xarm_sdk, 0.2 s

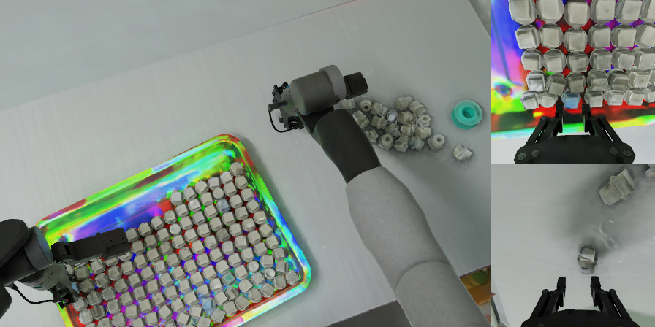R 623 -127 48, 33 11 -94, -92 -19 -34, 32. L 338 314 56, 0 0 -100, -97 -25 0, 23. Camera 108 33 1162, 35 -6 -94, -17 -99 0
right.set_servo_cartesian([623.0, -126.7, 47.9, -159.8, 2.2, -77.8])
right.set_gripper_position(371)
left.set_servo_cartesian([338.4, 314.0, 55.6, -180.0, -0.3, -75.4])
left.set_gripper_position(269)

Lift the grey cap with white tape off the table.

right.set_servo_cartesian([621.4, -127.8, 40.0, -160.1, 2.1, -77.8])
right.set_gripper_position(368)
left.set_servo_cartesian([338.8, 314.1, 52.7, -179.9, -0.3, -75.3])
left.set_gripper_position(278)
